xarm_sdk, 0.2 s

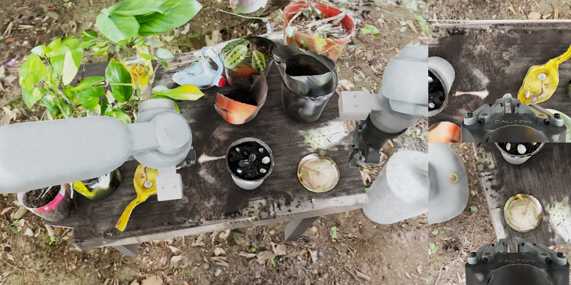R 448 -256 187, 0 0 -100, 99 -11 0, 14. L 472 136 138, 28 4 -96, -13 99 0, 11. Camera 144 27 882, 46 3 -89, 0 -100 -3
right.set_servo_cartesian([448.3, -255.7, 186.9, 179.8, -0.1, 83.9])
right.set_gripper_position(119)
left.set_servo_cartesian([472.3, 135.9, 137.8, 179.9, 16.2, -172.6])
left.set_gripper_position(91)

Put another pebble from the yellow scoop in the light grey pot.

right.set_servo_cartesian([448.4, -255.8, 186.8, 179.9, -0.1, 84.0])
left.set_servo_cartesian([468.8, 106.1, 139.5, 179.9, 16.1, -171.1])
left.set_gripper_position(0)
